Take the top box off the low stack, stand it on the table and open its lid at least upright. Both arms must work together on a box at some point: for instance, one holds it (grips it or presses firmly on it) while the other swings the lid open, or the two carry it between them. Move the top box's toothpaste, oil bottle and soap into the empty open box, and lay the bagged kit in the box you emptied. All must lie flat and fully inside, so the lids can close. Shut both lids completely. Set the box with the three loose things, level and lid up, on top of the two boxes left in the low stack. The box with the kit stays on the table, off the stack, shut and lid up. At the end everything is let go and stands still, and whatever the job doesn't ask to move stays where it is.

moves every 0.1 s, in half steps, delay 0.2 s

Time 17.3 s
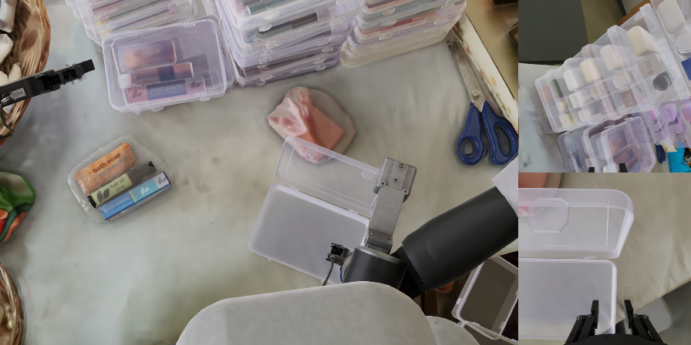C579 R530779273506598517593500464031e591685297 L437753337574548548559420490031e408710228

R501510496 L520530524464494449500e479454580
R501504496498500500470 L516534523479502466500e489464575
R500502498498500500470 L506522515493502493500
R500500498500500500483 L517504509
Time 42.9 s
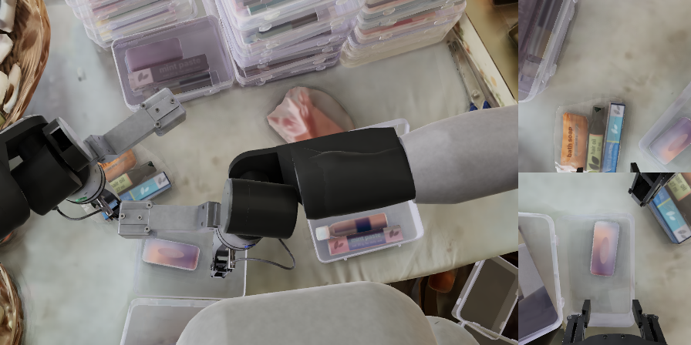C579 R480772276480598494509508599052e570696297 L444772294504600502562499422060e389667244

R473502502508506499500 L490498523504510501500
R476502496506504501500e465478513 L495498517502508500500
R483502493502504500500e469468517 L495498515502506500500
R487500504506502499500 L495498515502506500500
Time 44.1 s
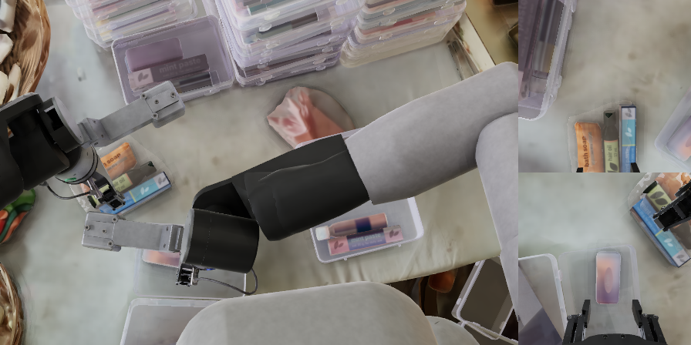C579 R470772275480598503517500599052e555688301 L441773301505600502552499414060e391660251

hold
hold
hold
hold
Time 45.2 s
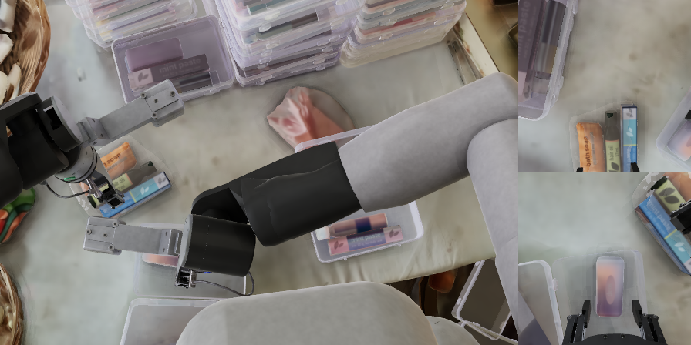C579 R468780274479598504517500599052e554692299 L441772301505600503551500414060e391660251

R501504496500500500460
R500502498500500500460 Le503492507
R500502498500500500462 Le503492507
R501502496500500500464
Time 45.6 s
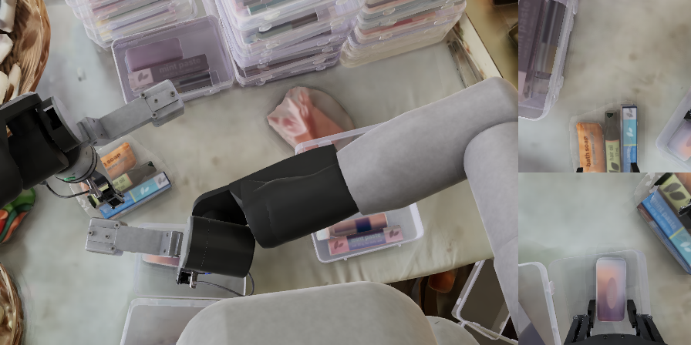C579 R468782274480598504517500599038e553693299 L441772301506600503551500414060e391660251

R500502498500500500464
R500502498500500500464
R502482498 L530504505
R504460499 L559506510
R504454501 L563506511
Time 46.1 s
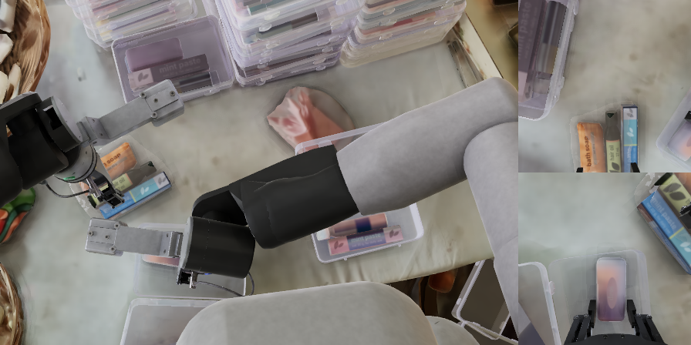C579 R468782274480598504517499599038e553693299 L441772301505600503551500414060e391659252

R529462511 L548508506
R554468515504496501490 L537510506
R566468519506496499490 L537510506
R567478525508492499490 L524522504
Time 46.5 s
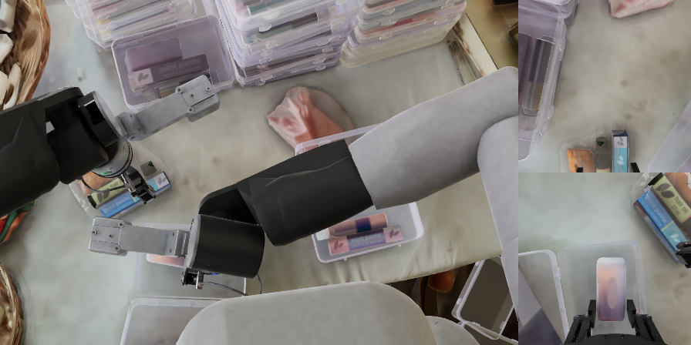C579 R473774274480598504517500599038e558689301 L453773303505600503551500414060e396663259

R568488532510490500490 L510536502e519508521
R565494533510490500490 L502540498e517506521
R563494533510490500490e555456509 L498532500
R567496537512490500490e556450507 L498526500
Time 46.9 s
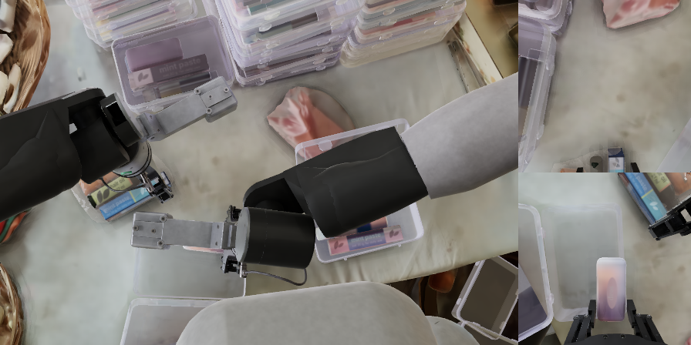C579 R486771279479597509511493599038e570684303 L457778304506600503551500414060e400666263

R568496542512488500490 L498526500
R544498526506494499490 L498518500
R545496524508494499490 L498510500
R557496526512490502490 L498504502
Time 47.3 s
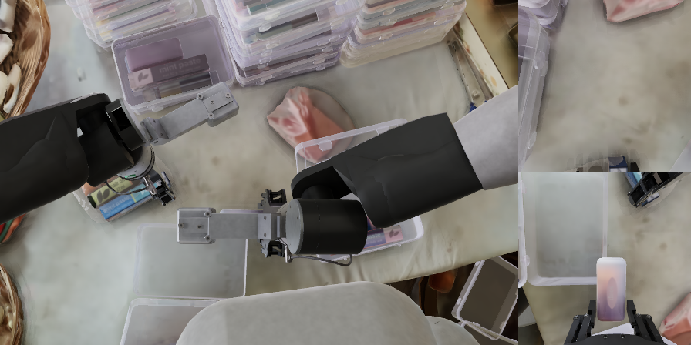C579 R497771285478597513503487599038e581677304 L457783304506600503551500414060e401668264

R572498528512490500490 L498504502
R546498518506494499490
R546496514506494499490 L500502500502502500460e505490509
R558494518512490500490 L500502500502502500460e507488509
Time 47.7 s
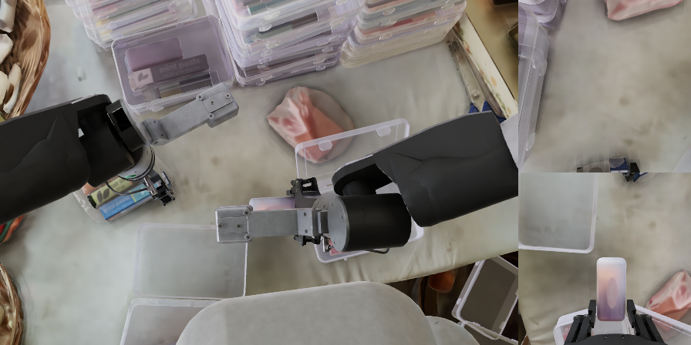C579 R508771290476595519496480598038e592670301 L457784304505600503551500414060e402668265

R576498517512490500490 L498500502500500502460
R547498510506494499490 L500500502500500500460
R549496512506494499490e555492464 L500500502500500500460
R558494516512488502490e574490447 L500500500500500500460
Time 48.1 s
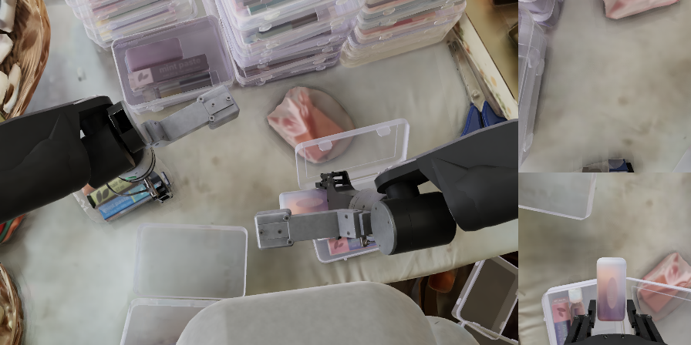C579 R519771293474594524489473596038e601664297 L457785304505600503551500414046e402667266

R581500511510492500490
R550498506506496499490
R547496512508496499490e551494448
R556494515512490502490e568494422
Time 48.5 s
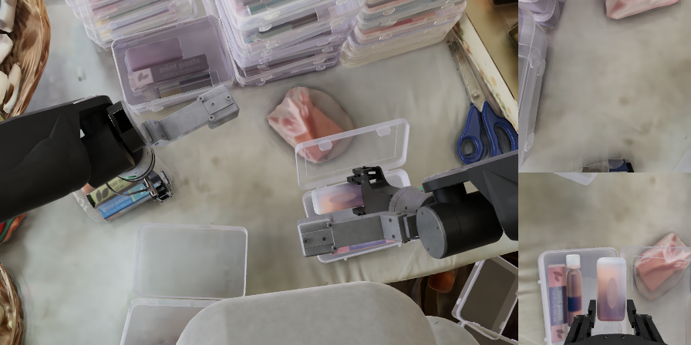C579 R531770295472592528482466592038e613661288 L457785304505600503551500414046e403667266

R577500511510492500490
R549498508506496499490
R519498505 L500470500
R499496504e514514476 L500440500
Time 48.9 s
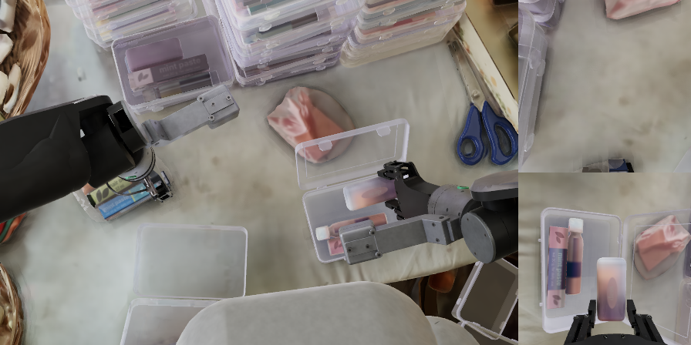C579 R542770298470590532475460588038e623659276 L457785304505600503551500414046e402666266

R497496504e514518474 L499444504
R502500498 L510464477496510497490
L521474445490520498490
L519480446492518499490
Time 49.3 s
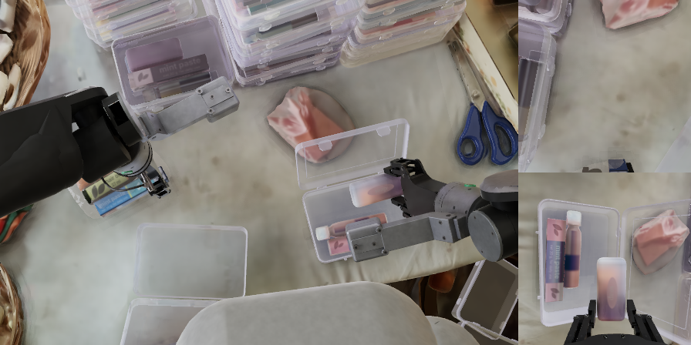C579 R543770298470589533475459588038e626661271 L458776303506600503549500413046e400662264

Re510516479 L519476448492520499490
Re512518476 L520472442490522498490
R503502496 L516474452492520499490
L516472452492520499490
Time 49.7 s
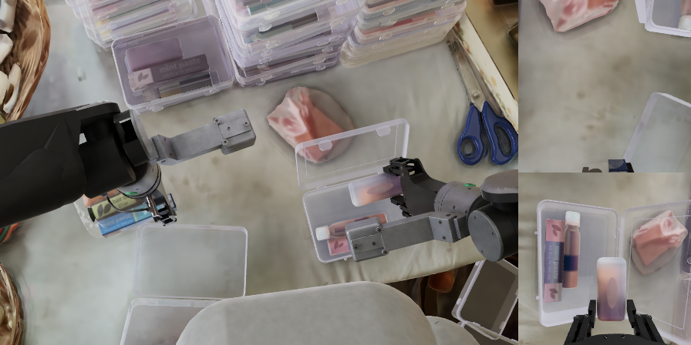C579 R543769299469589533475459588038e627662270 L462771292507600496536493407046e400658264

L519466444490524498490
Re507512483 L518472454492520499490
Re507512481 L517488456492520499490
R503502496 L519500448490522498490
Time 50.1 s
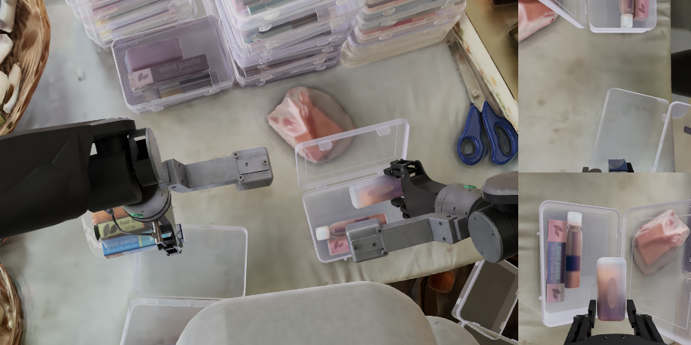C579 R543769298470589533475459588038e627663269 L466765282507599488521487403046e400653264

L515502458492516497490
L512508467494512499490
L509514471494512499490
L511516469494512499490e503522505
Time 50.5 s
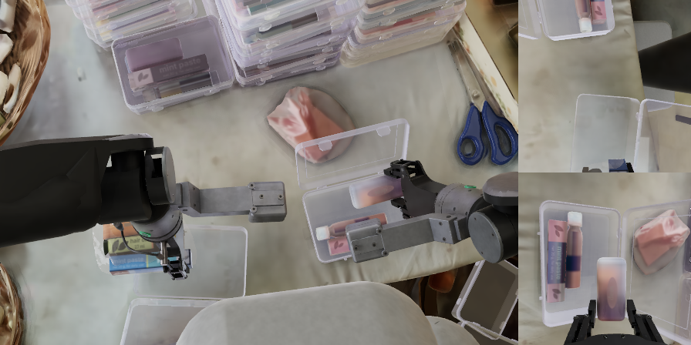C579 R543770298470589533475459588038e628664267 L469765274507598482509482402046e402652266

L507514473494508499490e500524502
L508510477494506499490
L507508483496506499490
L506508487
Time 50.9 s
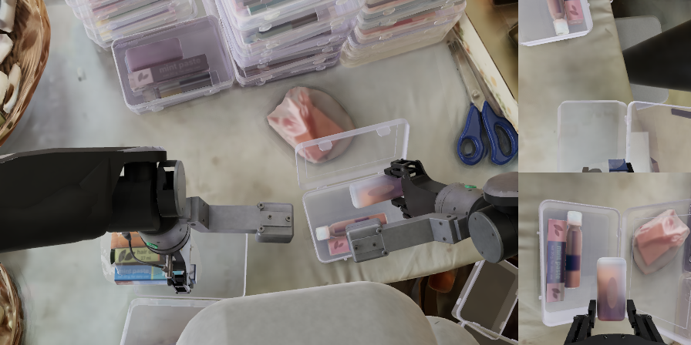C579 R543770298470589533475459588038e628664267 L471767269506598479502479402046e404654268

L504508487498504500490
L502508486498504500490
L504506487496506499490e498516498
L504504490e495516495
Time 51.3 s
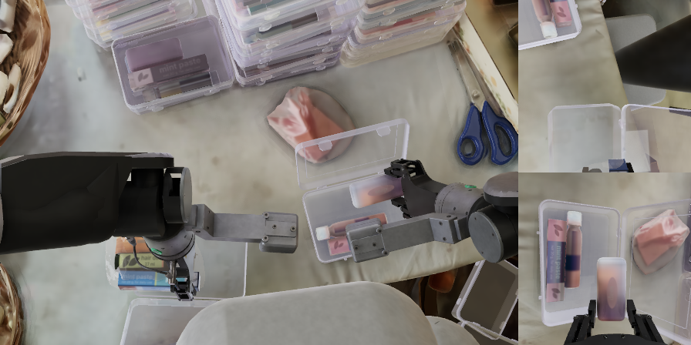C579 R543770298470589533475459588038e628664267 L472769266506597477499477403046e405655269

L501502494
hold
hold
hold
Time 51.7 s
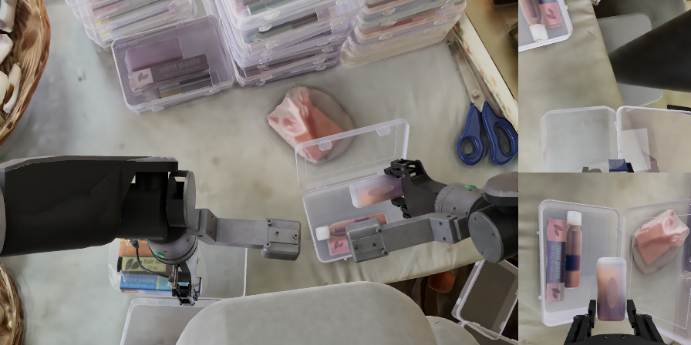C579 R543770298470589533475459588038e628664267 L473769265505597476496476403046e404657269

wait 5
R503522496500502500490
R504544490500504500490
R504548487
R502540490
R501524496
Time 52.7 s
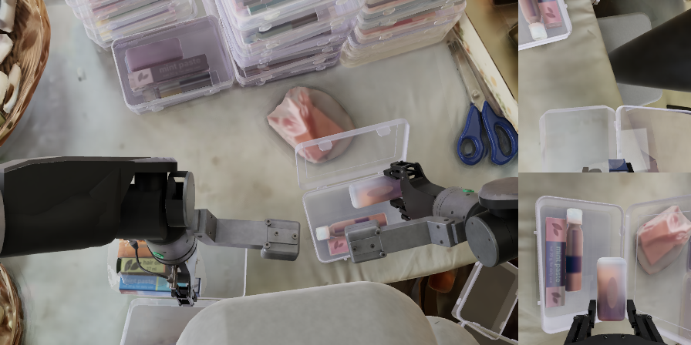C579 R543774298470589534477458588038e627666269 L472769265505597476496476403046e404658269

R500514498
R498506498500500500514
R500504500500500500510e503506494
R500502500500500500507e503504492
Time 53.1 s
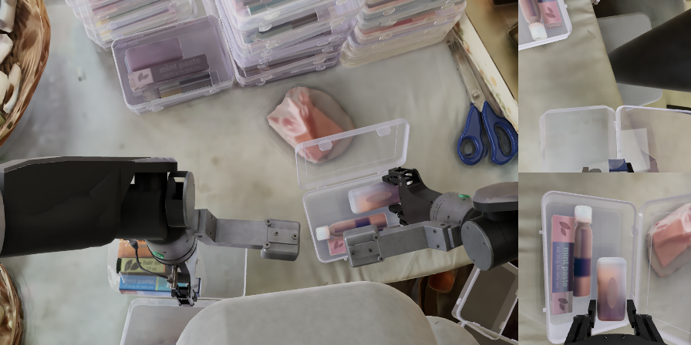C579 R543778297470589534477459588038e625668271 L472769265505597476496476403046e404658269

hold
R504502499
hold
R502470502
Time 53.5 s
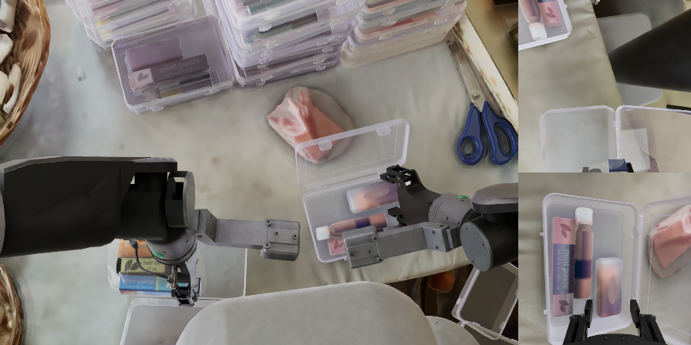C579 R543778297470589534477459588046e626669270 L472769265505597476496476403046e404658269

R500440502
R495444505
R524464514 L524504502
R556478517 L548506502
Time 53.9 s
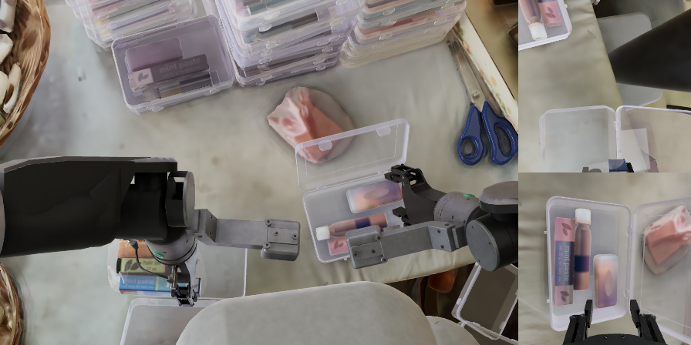C579 R544772296471590533476460588046e628666266 L472769265505597476496476403046e405658269

R566482519 L557506501502500498490
R540490515 L535516500
R515496509 L516524499
L506536501
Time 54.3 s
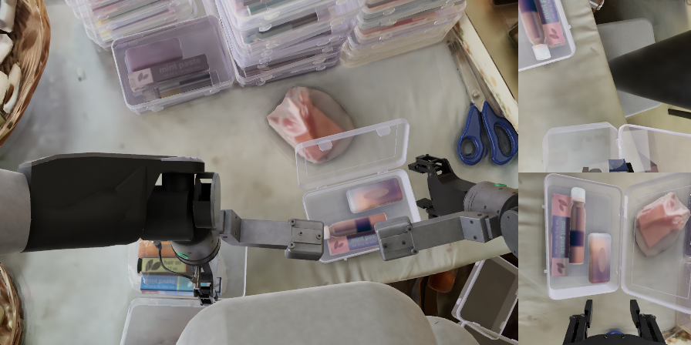C579 R552768299470589533476459588046e633661255 L480770265506597476497476403045e409663272

L504548501e522518514
L500534500e518508513
L498514500
L500508512
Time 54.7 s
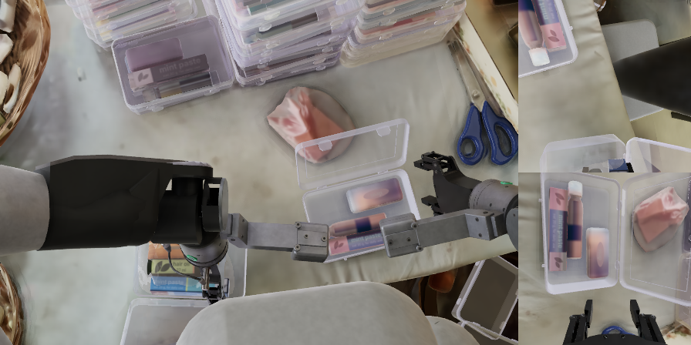C579 R553767299470589534477459588046e633660254 L482777265506597476497477403045e412666274

L500510522
L499518516516500501490
L499524506533500499490
L502514486516500499514
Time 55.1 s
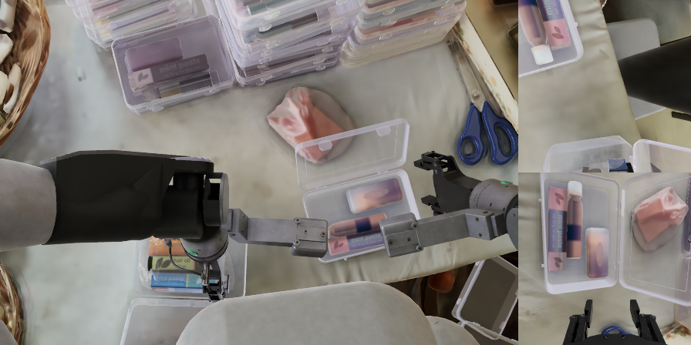C579 R553767299470589534477459588046e633660254 L482780268506598479497479402045e413667275

L503504484500500500507
L500500498500500500505
hold
hold
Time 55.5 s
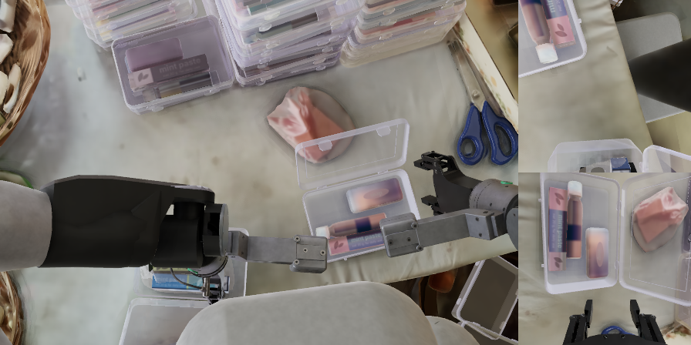C579 R553767299470589534477459588046e633660254 L482782268506599490497490401052e411671273

hold
L500470498
L500440498
L503454505
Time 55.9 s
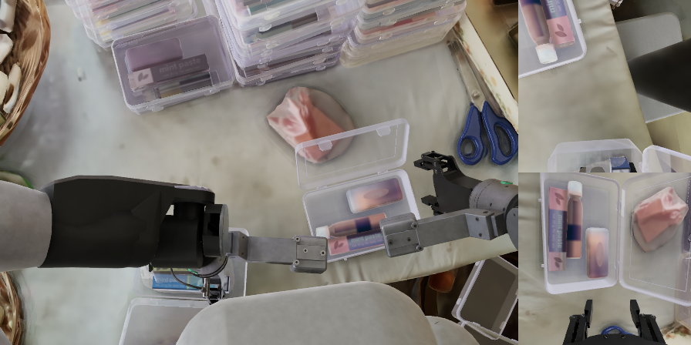C579 R553767299470589534477459588046e633660254 L481781267506599489497490401052e410671272

L499474508
L491478503e499466506
L464480506e483448491
L441486511
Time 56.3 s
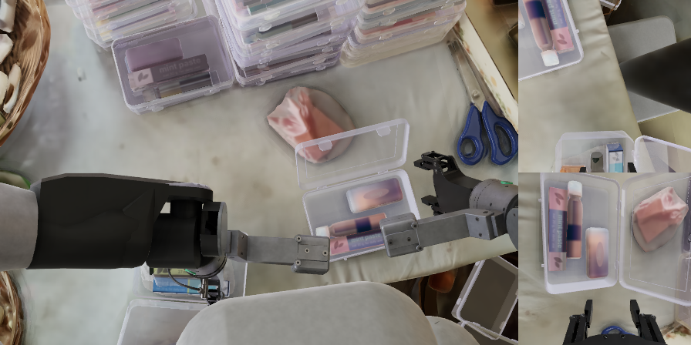C579 R553767299470589534477459588046e633660254 L482773266506599489497489401052e408666271

L438490506
L465494504
L473496504
L471496503e473496469
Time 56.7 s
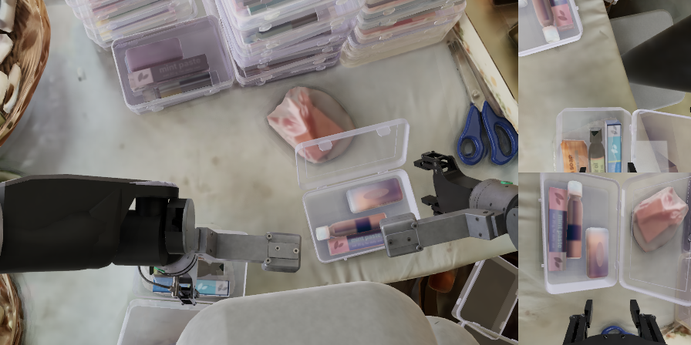C579 R553767299470589534477459588046e633660254 L472771267506599489497490401052e403657268

L467496505e469500464
L475496502
L482496501
L483498503
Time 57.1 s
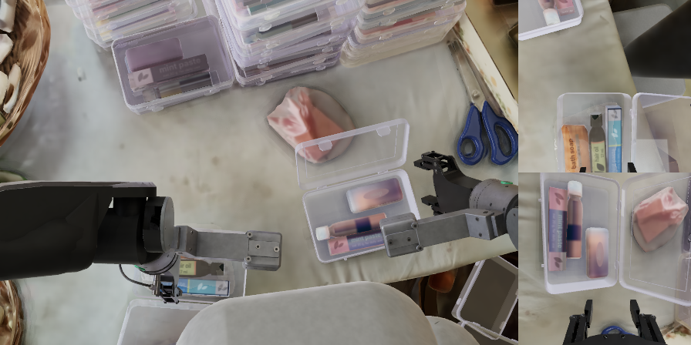C579 R553767299470589534477459588046e633660254 L467770268506599490497490401052e399656263

L486498502e482508477
L486498502e480512472
L488498500
L488498502
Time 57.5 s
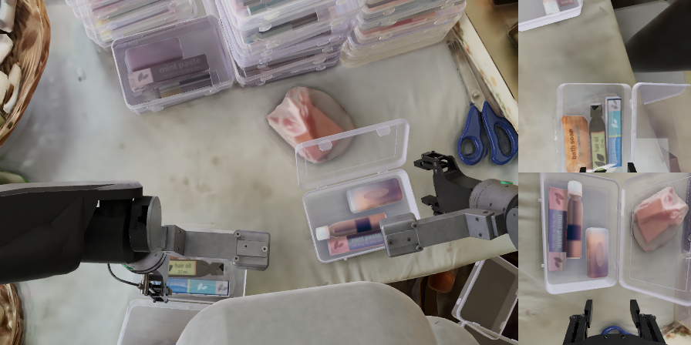C579 R553767299470589534477459588046e633660254 L463770268506599490496490401052e396656259

L493498503
Le493506491
Le495508493
hold
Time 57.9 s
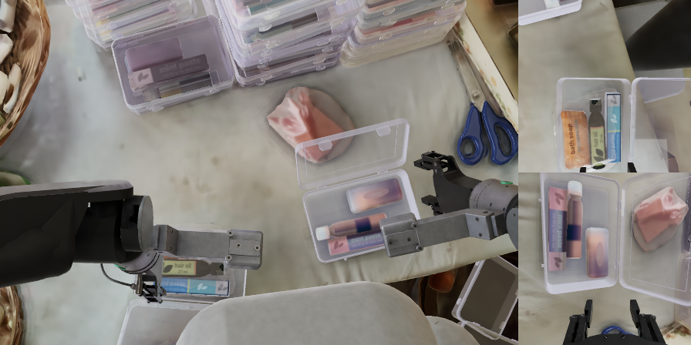C579 R553767299470589534477459588046e633660254 L462770268506599490497490401052e395656257

hold
hold
R504486515493504507476 L473494489502500490468
R509474530486508514476 L447488477502500478468
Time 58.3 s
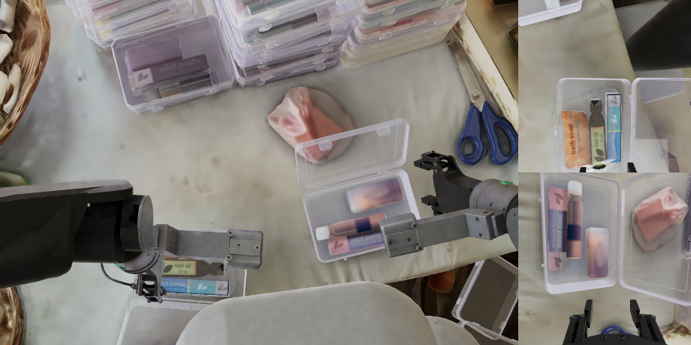C579 R553767299470589534477459588046e633660253 L462770268506599490497490401052e393656254

R516464547487510516485 L430484472502496476480e438492336
R513476535494506511500 L452488484502496486495e461512372
R516480537494506511477 L459494477501494484479
R516478535485508516478 L455496466502498476480
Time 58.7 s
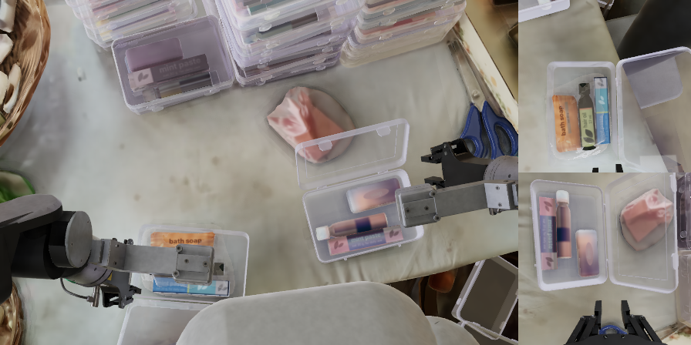C579 R554763304463589527484465592023e634659249 L452767264519598491494492401021e385654233

R524472551488510514489 L439498462502494476491
R531480558485510516500 L453506456502494474500
R538488565483512519500 L466514450504494474500
R537494561488510514500 L476516451502496478500e515490444
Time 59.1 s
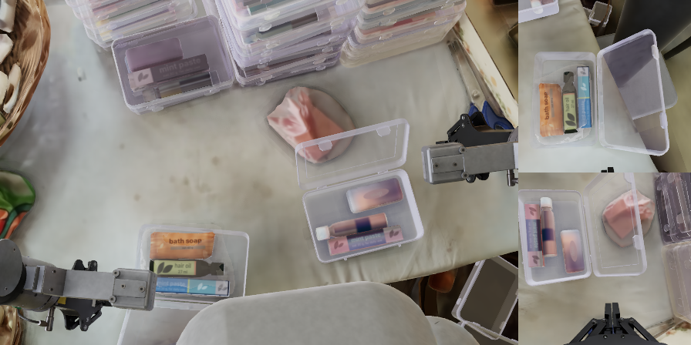C579 R558758311454587519492474596000e634658248 L444766256535593492492494400000e384658207

R519500544490506511500 L492514450500496474500e505474483
R501504531490506512500 L502516440499500469500
R486512526488506512500 L510518439499498469500
R475522516486506514500 L516518450501498472500
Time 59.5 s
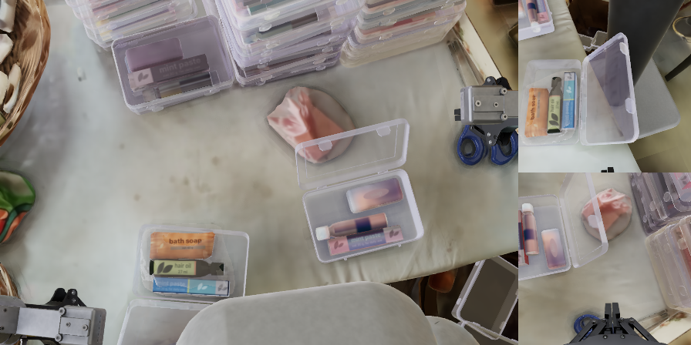C579 R563757320447583515500483598000e633659253 L442768249551586495493499400000e387658194

R454530509483506515500 L530522468499500484500e486496546
R441536502483508515500 L539528482e485500556
R436536497483506515500 L549526484
R440538484489502506500e480532533 L534494504
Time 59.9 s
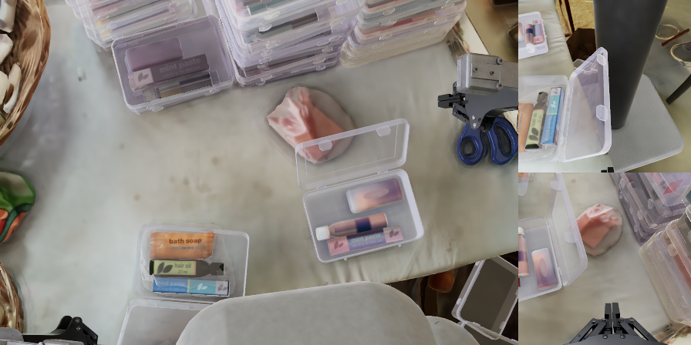C579 R556760326437577510508493599000e630661263 L447772240566575498495501400000e385657198

R439540476e484532522 L517464531
R448528471 L505466541
R480504450 L502466547
R504480438 L501462553
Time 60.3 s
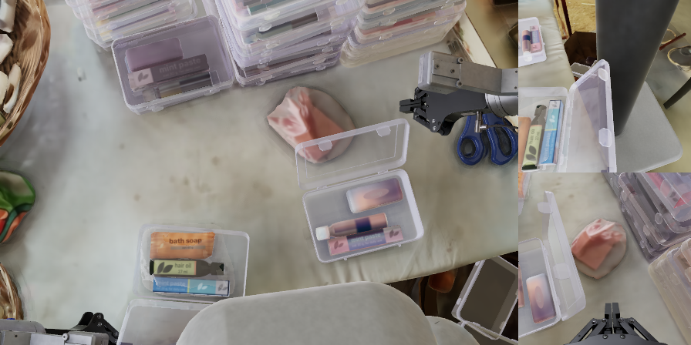C579 R544767325434575508511499599000e627666269 L453770242567574495493499400000e384658202

R509480447 L502468549
R509482449 L503480553
R512484437 L506486564
R511488443 L503492557
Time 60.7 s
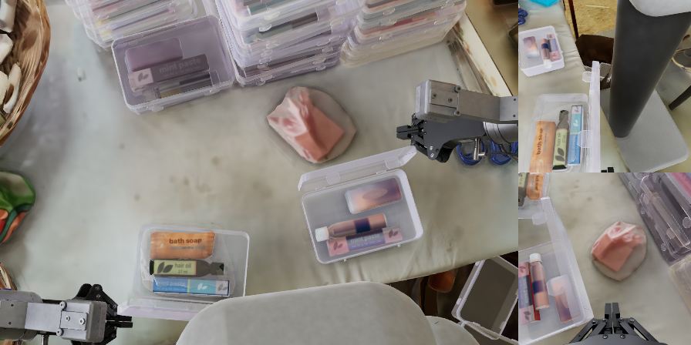C579 R544764315434575507510499599000e630664264 L453764251567574496494500400000e384658203

R510504441 L505508554
R509516433 L508520560
R507516436 L506518552
R503528444 L505528543e503526545
